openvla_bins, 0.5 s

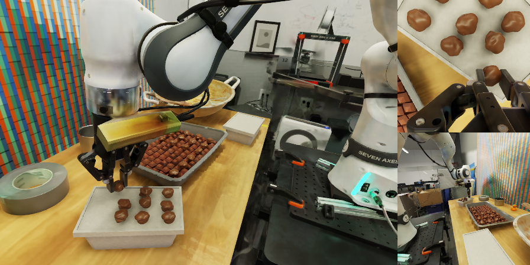R -173 107 478, -12 89 43, -70 23 -67, 21. Camera 414, 9 -90 -43

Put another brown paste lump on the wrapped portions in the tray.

128 129 128 128 127 129 65
